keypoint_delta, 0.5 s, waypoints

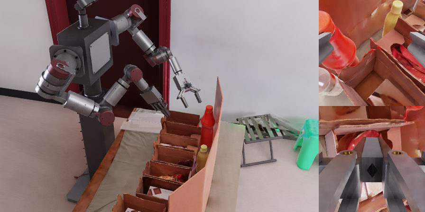R 43 1114 1548, 56 83 5, 79 -51 -34, 0. L 200 1091 1598, 40 65 -65, -85 -1 -53, 82. Camera 1393, 0 56 83, 100 0 0

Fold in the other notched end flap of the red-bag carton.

R461545519499501501499501501 L500500500500500500500500500
